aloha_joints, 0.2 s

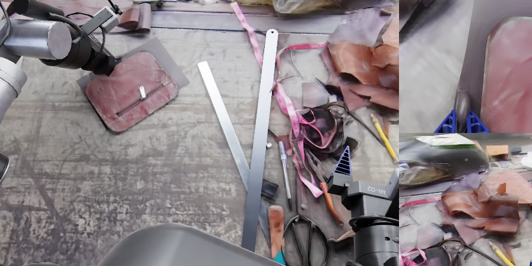R joints 11 -19 6 -135 -10 41 -82, 434 -215 200, 95 15 -29, 16 -99 0, 103. L joints -36 46 -14 -53 64 53 125, 524 391 15, 50 -18 -85, -40 -91 -5, 10. Camera 129 1 861, 33 13 -94, 37 -93 0
[-0.637, 0.803, -0.244, -0.927, 1.120, 0.919, 2.187, 0.10, 0.188, -0.335, 0.096, -2.362, -0.183, 0.716, -1.436, 1.00]

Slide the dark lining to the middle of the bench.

[-0.639, 0.801, -0.300, -1.044, 1.072, 0.986, 2.126, 0.00, 0.188, -0.335, 0.096, -2.362, -0.183, 0.716, -1.436, 1.00]
